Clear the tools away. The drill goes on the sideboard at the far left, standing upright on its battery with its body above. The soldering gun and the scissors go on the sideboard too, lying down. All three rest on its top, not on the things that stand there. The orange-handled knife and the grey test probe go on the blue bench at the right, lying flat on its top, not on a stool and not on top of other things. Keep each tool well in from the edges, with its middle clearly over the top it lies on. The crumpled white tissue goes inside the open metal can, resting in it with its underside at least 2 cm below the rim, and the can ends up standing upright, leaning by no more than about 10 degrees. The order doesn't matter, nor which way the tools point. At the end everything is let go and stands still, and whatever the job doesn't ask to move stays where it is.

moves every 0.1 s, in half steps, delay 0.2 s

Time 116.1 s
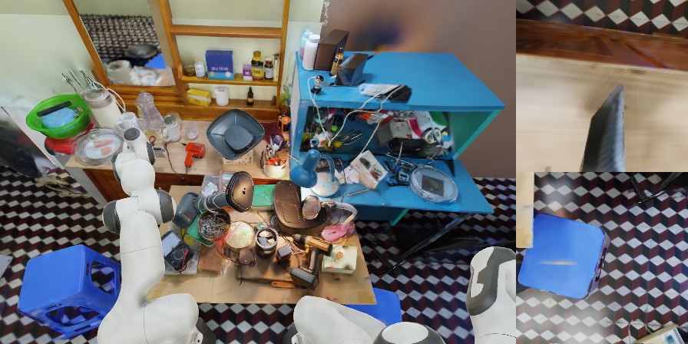C551 R676701289500600499600500505023e569625239 L360756480487592536401490490027e410684354

L502506529507500498500
L503506527507500498500
L503500527507502498500
L503496525509502499500
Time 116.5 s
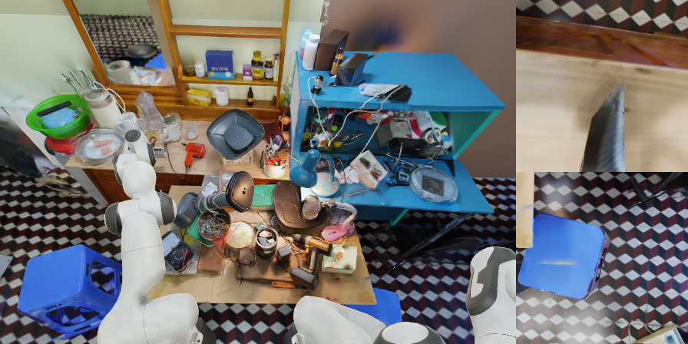C551 R676701289500600499600500505023e569625239 L359759481487592536401490489027e409688354

L506492524509502499500
L507488522507502498500
L507486522507502498500
L507486522507502498500
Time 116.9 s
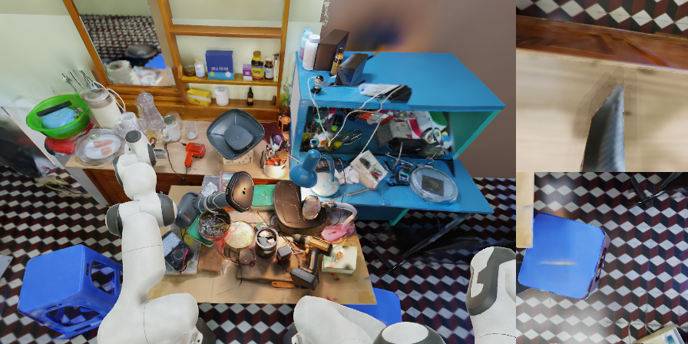C551 R676701289500600499600500505023e569625239 L359760481487592536401490489027e409690355

L506488519506504500500
L502490516506504502500
L503492510
L502496505
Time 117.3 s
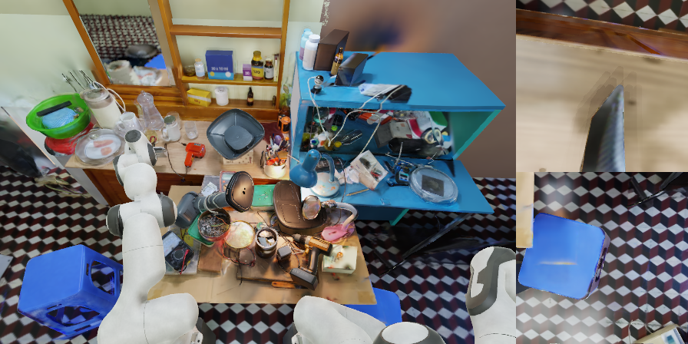C551 R676701289500600499600500505023e569625239 L360759483488591539401492488027e409691355

L503496503
L502498501
hold
hold
